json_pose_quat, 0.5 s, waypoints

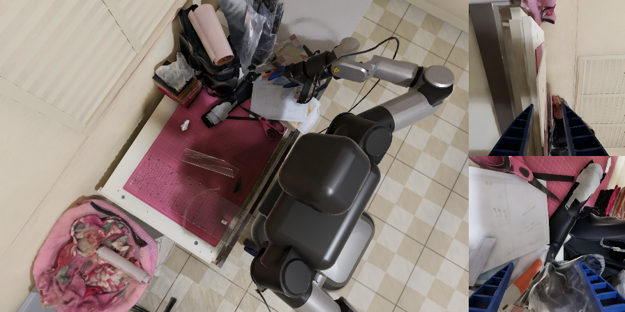R 288 -375 117, 56 30 -77, 69 34 63, 82. L 53 243 20, 100 4 0, 0 0 100, 36. Camera 182 133 1205, 9 -15 -99, -85 -52 0
{"right": {"position": [0.288, -0.375, 0.117], "rotation": [0.170, 0.495, 0.801, 0.290], "gripper": 0.082}, "left": {"position": [0.053, 0.243, 0.020], "rotation": [0.490, 0.489, 0.512, 0.509], "gripper": 0.036}}

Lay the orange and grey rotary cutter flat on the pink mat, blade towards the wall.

{"right": {"position": [0.314, -0.407, 0.116], "rotation": [0.148, 0.131, 0.972, 0.126], "gripper": 0.072}, "left": {"rotation": [0.489, 0.490, 0.512, 0.509], "gripper": 0.037}}
